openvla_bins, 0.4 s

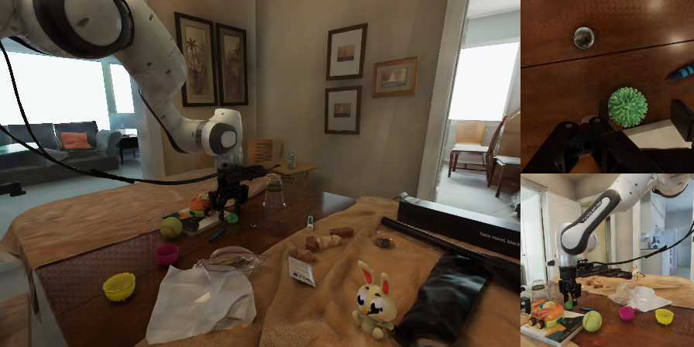R -102 142 859, -1 97 25, -78 15 -61, 62. Camera 385, 0 -97 -25

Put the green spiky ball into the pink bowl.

128 128 128 128 128 128 179
